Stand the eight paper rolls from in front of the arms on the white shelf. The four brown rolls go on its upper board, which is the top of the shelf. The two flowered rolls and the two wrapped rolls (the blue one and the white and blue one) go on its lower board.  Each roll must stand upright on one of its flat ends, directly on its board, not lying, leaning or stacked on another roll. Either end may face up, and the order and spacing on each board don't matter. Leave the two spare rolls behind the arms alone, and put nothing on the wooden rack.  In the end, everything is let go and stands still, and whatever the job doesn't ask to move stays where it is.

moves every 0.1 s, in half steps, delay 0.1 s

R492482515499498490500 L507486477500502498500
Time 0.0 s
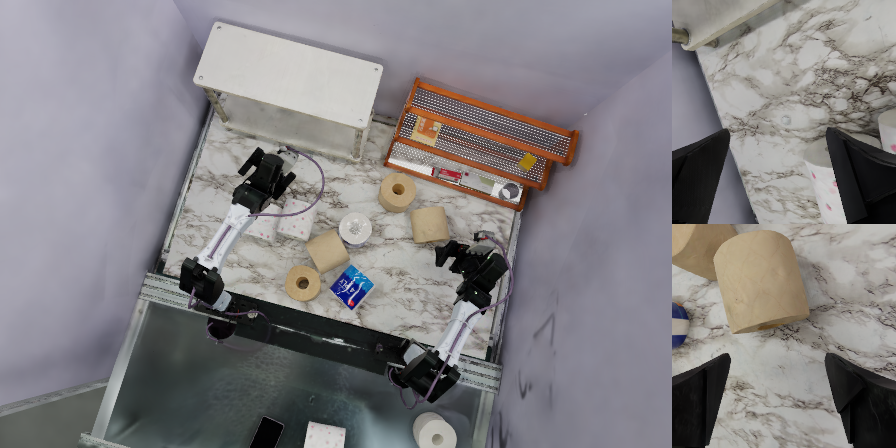C580 R591845293486560579595530494090 L447837350499574567574545451090

R484464528499496482500 L517472454499504496500
R455464562494496469500 L530472407499510490500
R430460593496494461500 L541470371503514482500
R405458607493498465487 L535486341501516478495
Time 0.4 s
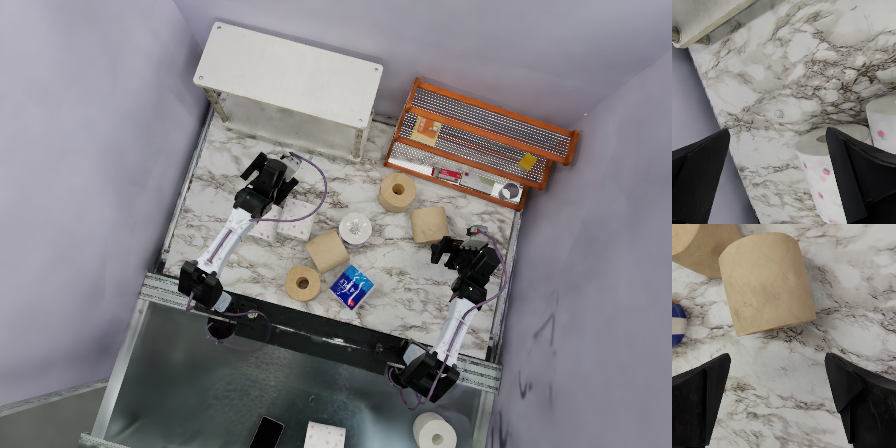C580 R585844297488564576598522497090 L450837343501576565572544447090

R398462606488504472487 L530500337500518476495
R397450608493510477482 L522514335491520476490
R393438608499512480491 L517524331485524480494
R392446601509508483494 L529504332481532477490
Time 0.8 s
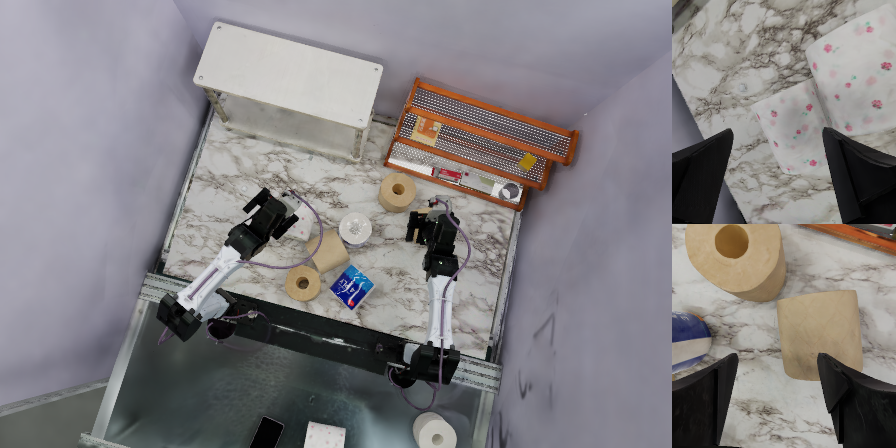C580 R564839314490569572600508506073 L453837317516576564568539438081

R393458597514506486500 L538488334480540473494
R418498577512504490500 L552474338481550467490
R438524566509502493500 L560474339479558465494
R471530560508504497500 L556486336477564464500
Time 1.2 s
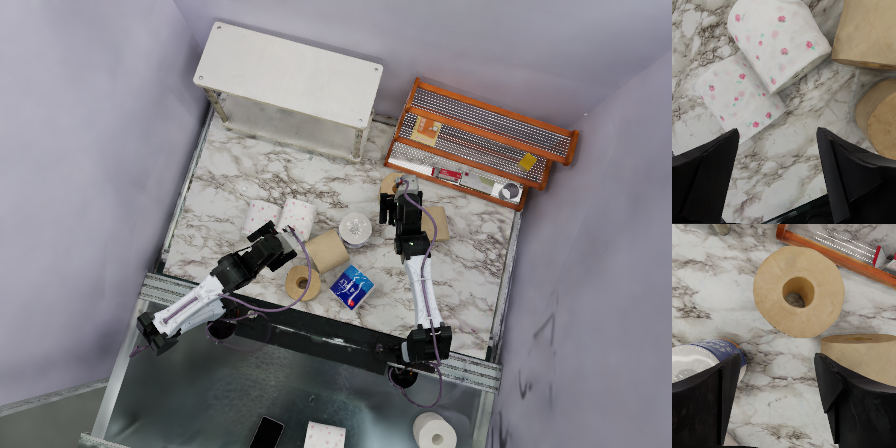C580 R545838326492569571599501511070 L459834292540575553555526421071

R488520565512506500500 L554494336477566464500
R499504563516506500500 L545504345477564466500
R501490561518506501500 L540506354478560469500
R500474553520506501500 L532520390481546477500
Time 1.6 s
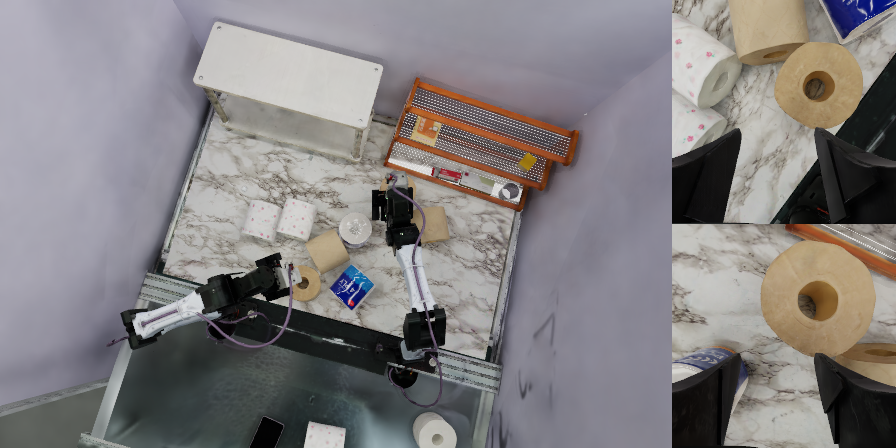C580 R543848330493572569599499511070 L465833268566570528527513405069

R502466545520504501500 L529534415485536482500
R501462536518504503500 L535540453490520488500
R501464533516504502500 L544534478492510489500
R500466530516504502500 L552516491494504487500
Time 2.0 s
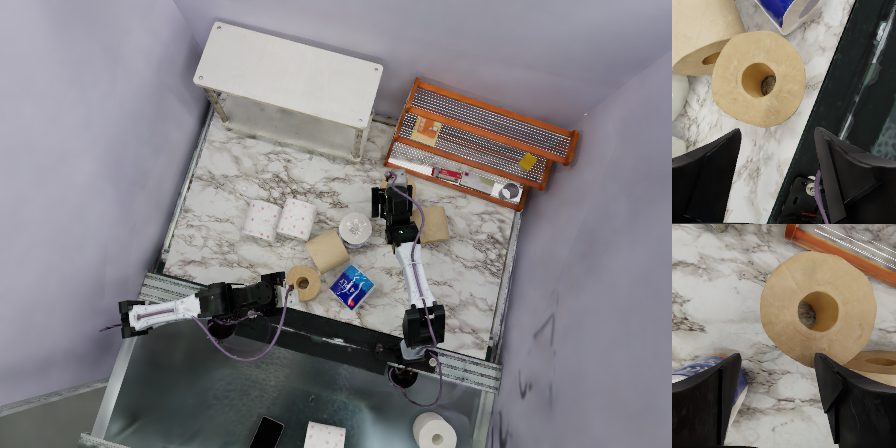C580 R542848332493571570599499511070 L466840257572569511510506401069

R500466530516504502500 L551510497496502487500
R500470528514504502500 L541500496496500487500
R501478520510504501500 L531492494496500487500
R503490510 L523488493496500487500
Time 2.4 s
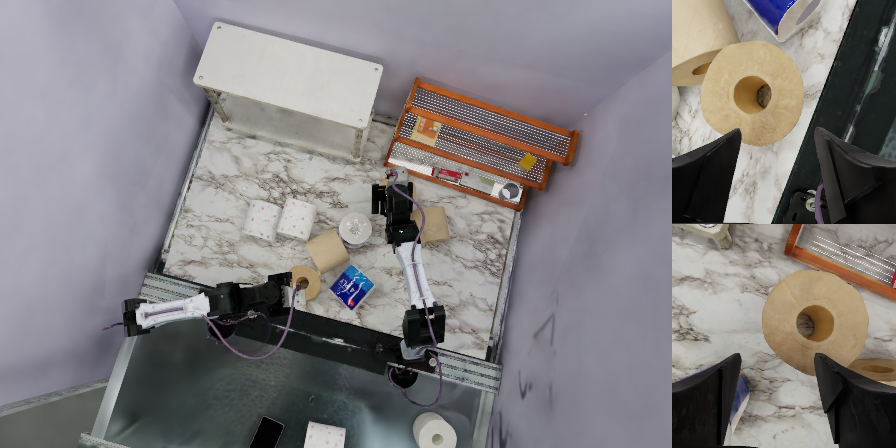C580 R542844335493567574600499510070 L470844257572568510509505401069

L519488495497502490500
R501508496 L515492496497502492500
R501508496 L515490496497502492500
R501508496 L513492496497502493500
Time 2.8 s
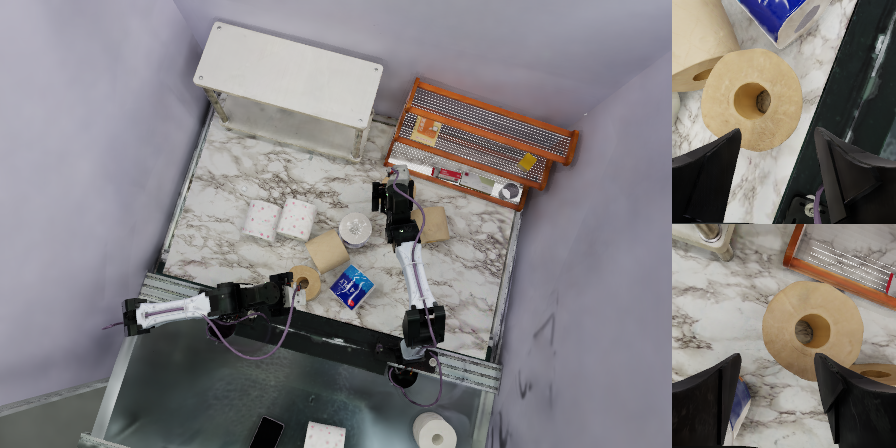C580 R542843337494565576600499509070 L471843256574566510509505401069

R501506496 L509494495
R501506496 L505498497
R501506496
R501506496
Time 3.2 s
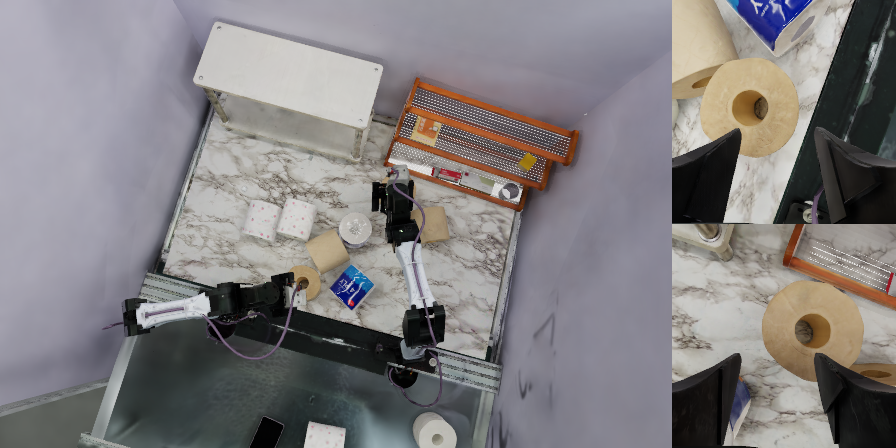C580 R542843337494565575600499509070 L473842256576564509509504400069

R501506496
R501506496
R501504496
R501504496
R501504496
R501506496
R499516510 L509512493
R495526523 L522522487
R496530530 L526526490
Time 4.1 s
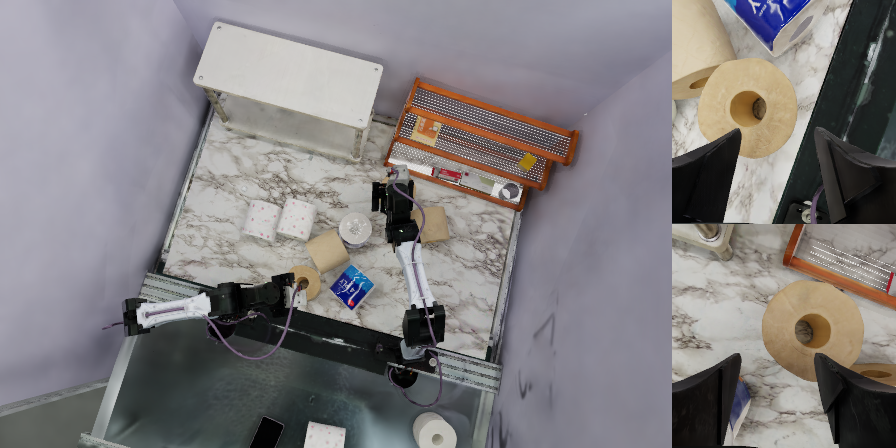C580 R542844337494566575600499509070 L473843255576565507507503400068

R495520534 L528520502
R495494534508500501500 L525506512505492495500
R495480534510498501500 L522496513505492493500
R495492536510498501500 L522504513505494493500
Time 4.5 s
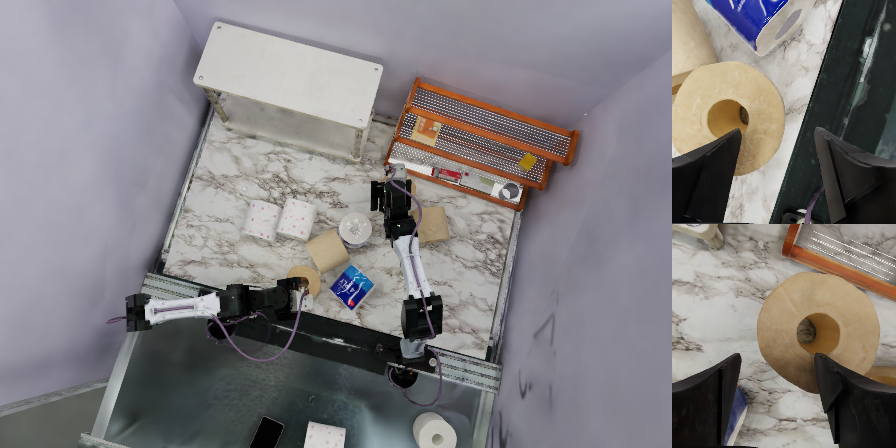C580 R542851339495569572600499508070 L476848253574567505505501400068

R494502538510498501500 L524514514505494495500
R496516542508498501500 L528528514505496497500
R496528542506498501500 L532532515505496495500
R495524534 L529522512503496492500
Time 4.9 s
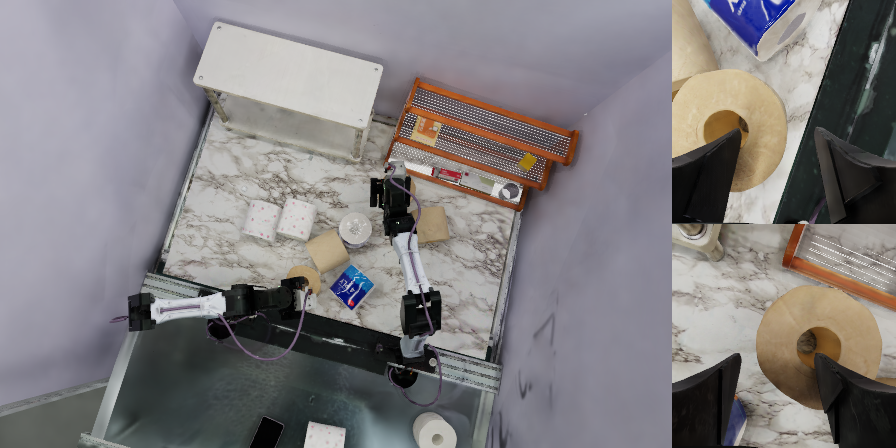C580 R542853342495567574600499508070 L479852253574567506506502400068

R497520524 L521514511503496492500
R498508514502498500460 L511506510503496496460
R499502508500498500460 L505500509502496498460
R497500506500498502460 L503498507502496498460
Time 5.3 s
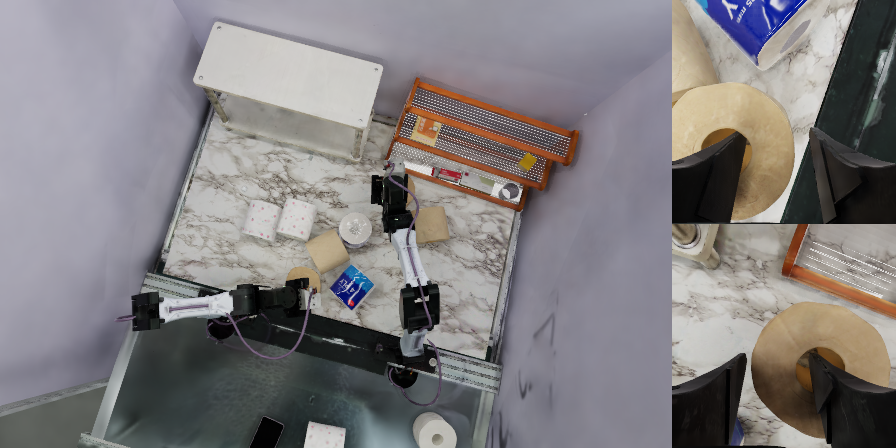C580 R542856346495566575600498508049 L482855254575566507507502400047

R493502503498496502464 L499500506502498500464
R493500503500496502467 L499500506502498500467
R495500503500498500469 L499498508502496500467
R495500503500498500470 L499498506502498500467
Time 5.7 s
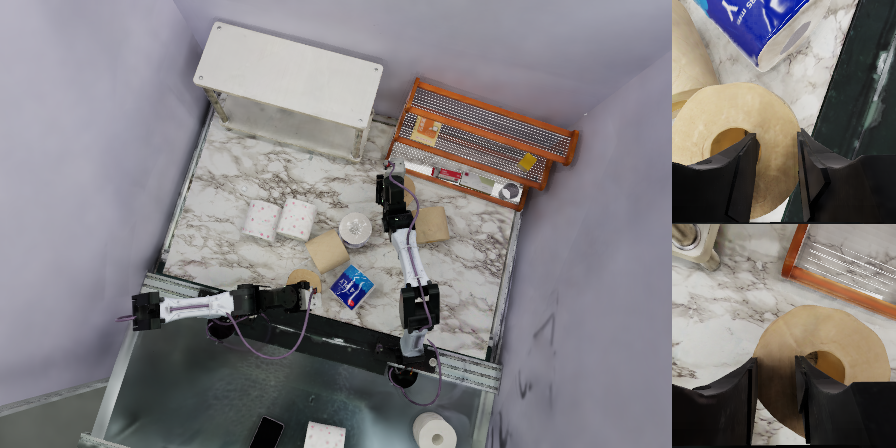C580 R542856346495566575600499508032 L482855254575566507507502400033

R497500504500498500470 L499498506
R497478504 L499478504
R498458502 L499456504
R498422502 L500422502
R498390500 L502388502
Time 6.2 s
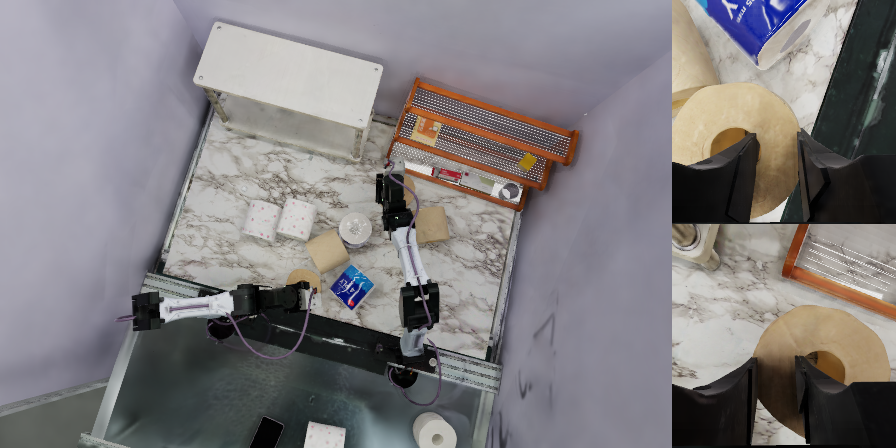C580 R542855346495567574600499508032 L481855254574567507507502400033

R499384504 L508384503503498492490
R500396500506500501490 L508398503503498492490
R501432492 L500440502
R502456488 L495464503
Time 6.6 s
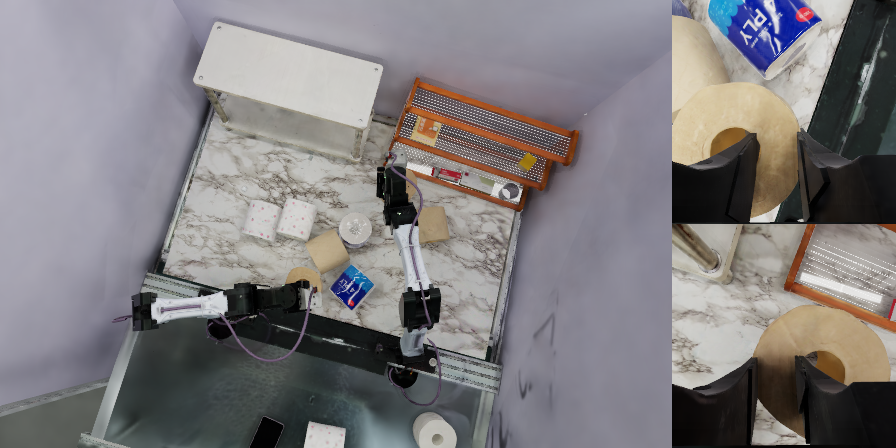C580 R541843348494567574600499508032 L482842254575566507508503400033

R501466492 L500472502
R501464496508500499490 L506470503501500494490
R500460502510500499490 L510466503501500490490
R499458504512500502490 L512464504501500490490
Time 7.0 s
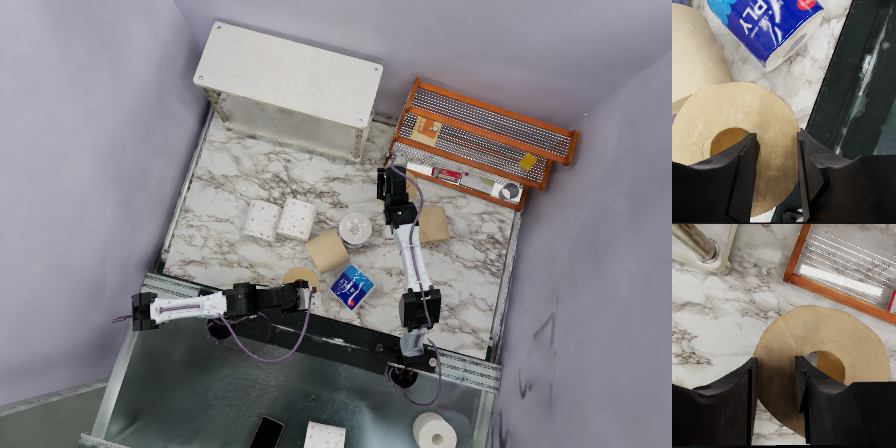C580 R542844346495570571600499509032 L481842254572569508508502400033

R499460504510500501490 L512466502501500490490
R499460504510500501490 L510472501501500492490
R499462504510500501490 L504486501
R499462504510500501490 L500496500
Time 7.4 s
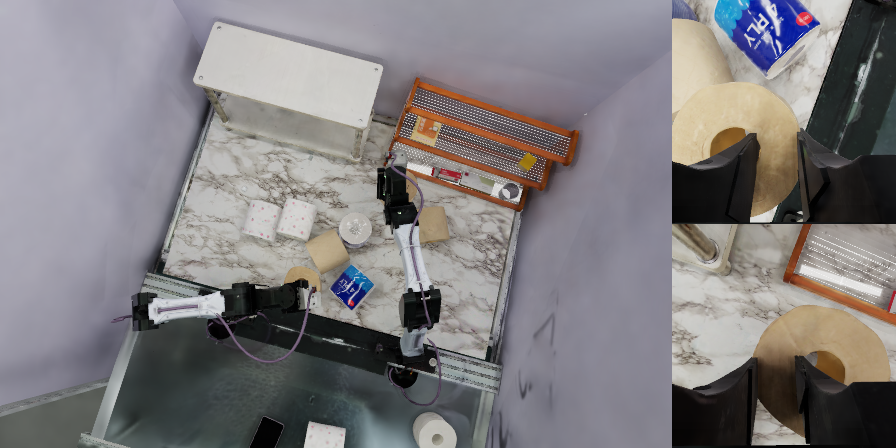C580 R542844346495570572600499509032 L482838254575566508508503400033

R499466504510500501490
R499476504508500501490
R499492504
R499504506
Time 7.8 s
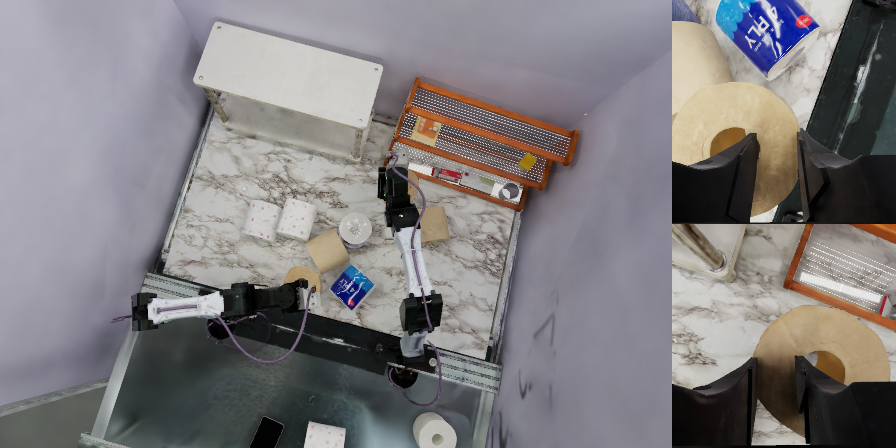C580 R542838346494567574600499508032 L482837254575566508508503400032

R499510504
R499510504
R500510502
R500512500
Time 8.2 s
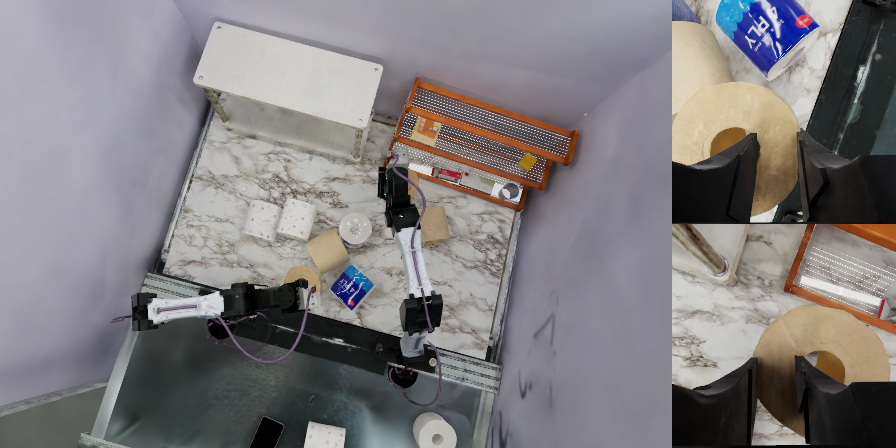C580 R542837346494565575600499508032 L482837254575566508508503400032

R500512500
R500512500
R500512498
R500512498
R500512498 L498474502499500504490
R500512498 L495446503501498508490
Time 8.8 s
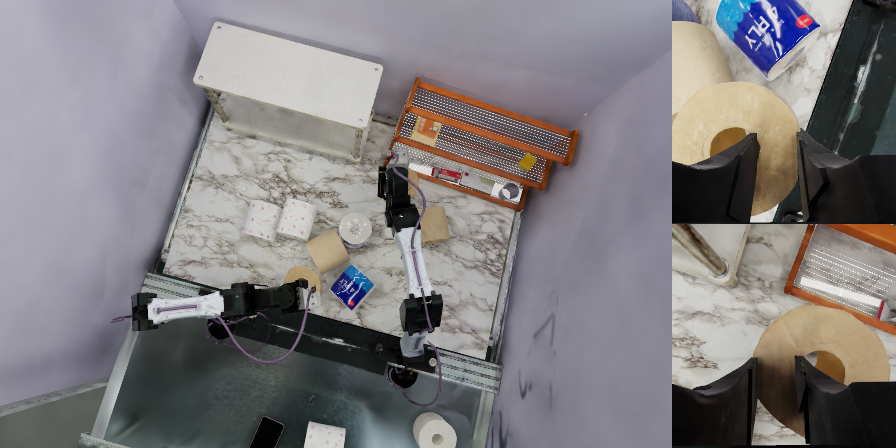C580 R542837346494565576600499508032 L482837255575566508508503400032

R500512498 L498398516501492508490
R500512498 L502368527501486506490
R500512498 L506358555502472500490
R500510498 L510362580503460496490
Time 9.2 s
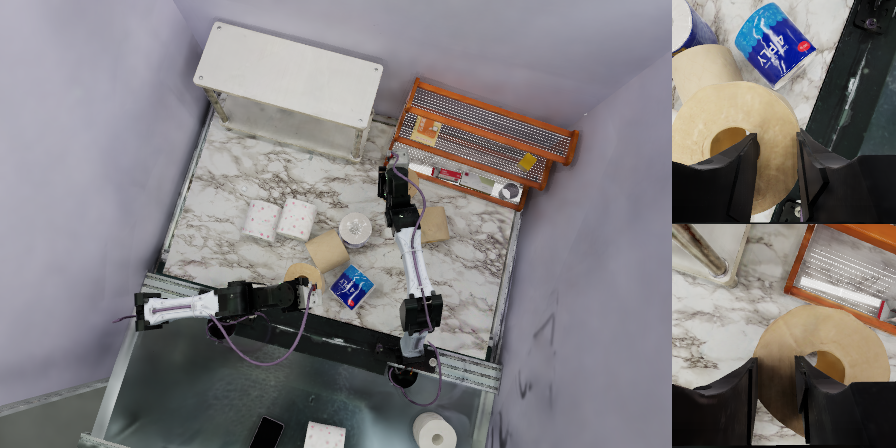C580 R542837346494565576600499508032 L484819257576564511511503401032

R500510498 L515384617505448491490
R500512498 L522400641506440485490
R500510498 L519422658509436481490
R500510500 L518432664511436477490
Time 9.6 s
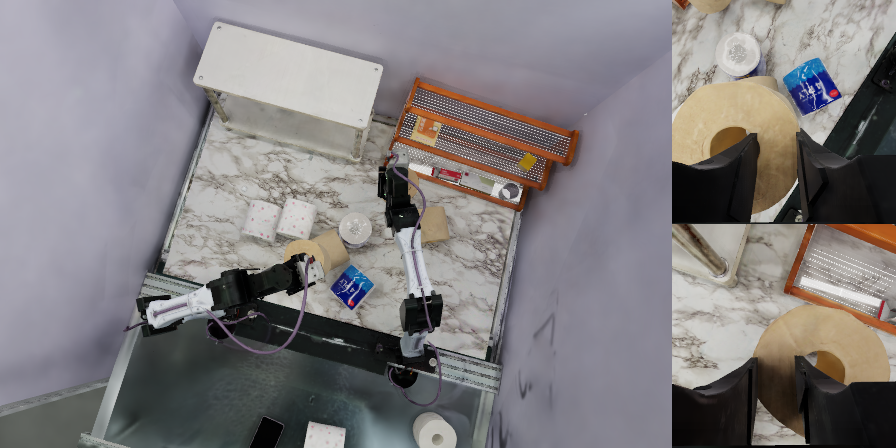C580 R542837346494565576600499508032 L488798274576556532537504407032

R500506500 L518428664514442474490
R500506500 L522414667519448466490
L525396663524458463490
L527382660530466460490
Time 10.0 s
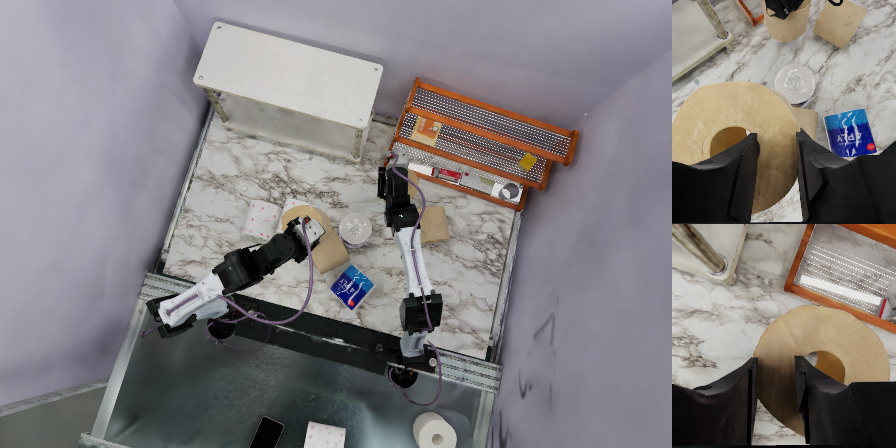C580 R542838346494566575600499508032 L489790298567548557563504422032

L532372654534476461490
L537364651538484459490
L540364651542490462490
L541364649544496462490
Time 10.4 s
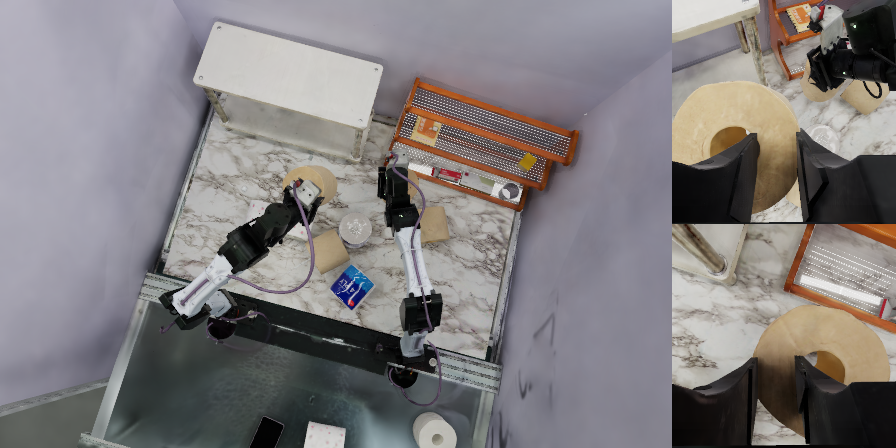C580 R542838346494566575600499508032 L491775322562529573576502435032

L543370648548500463490
L541376649550502465490
R496474501498496500490 L537394647549504469490
R492446501496494499490 L533408644548504473490
